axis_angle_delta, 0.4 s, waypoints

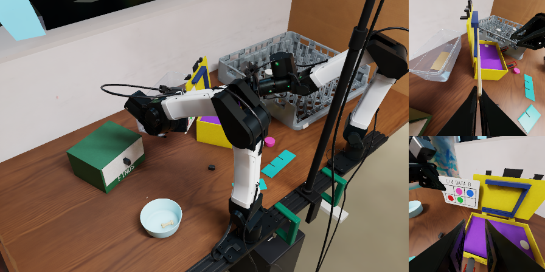R 352 -1 206, 65 71 -27, 74 -67 1, 29. L 371 197 194, 41 -77 -50, -83 -53 14, 3. Camera -356 698 881, 58 -48 -66, -63 -77 0

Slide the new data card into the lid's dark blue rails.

right gripper: 3.0
left position: 0.9 -1.0 -0.2; rotation: -0.93 0.38 -0.02 1.3; gripper: 0.0
